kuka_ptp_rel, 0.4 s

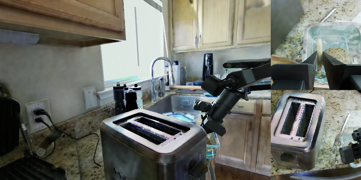R joints -33 120 97 -44 -24 -38, 451 -206 87, 53 15 -84, 20 -98 -5, 10. Camera 376 365 367, 52 -84 -18, -85 -52 -6

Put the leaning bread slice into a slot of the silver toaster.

PTP_REL {A1 1.30, A2 -1.61, A3 12.94, A4 -13.81, A5 0.69, A6 1.60}
GRIP(9.4)
